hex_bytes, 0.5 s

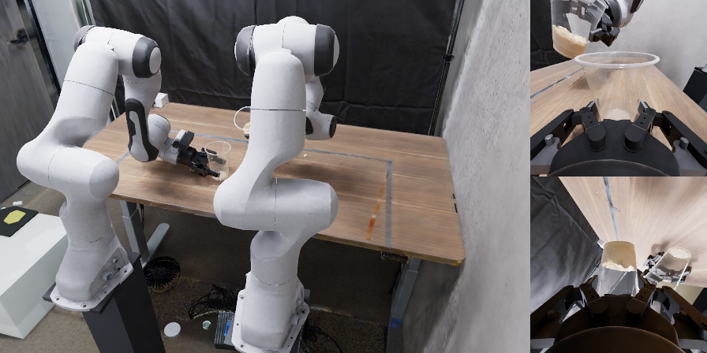R -51 688 1263, -81 26 52, -29 59 -76, 77. L -166 826 1190, 94 29 -17, -17 0 -98, 75. Camera 863, 0 59 81, 100 0 0

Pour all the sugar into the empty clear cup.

74A7F79C28BC80B5F11818008008008008008001EE
